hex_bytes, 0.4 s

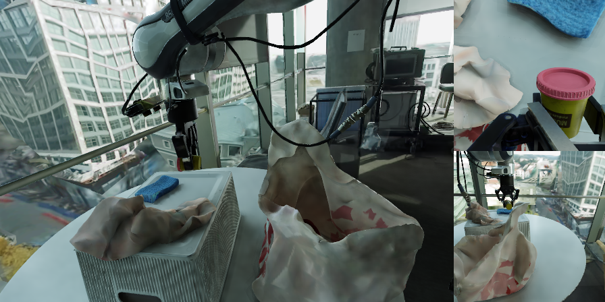R -121 231 584, 0 100 0, 11 0 99, 46. Camera 470, -4 34 94, 99 11 0

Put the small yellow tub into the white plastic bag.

5A668B73D8007BC6BCEF5
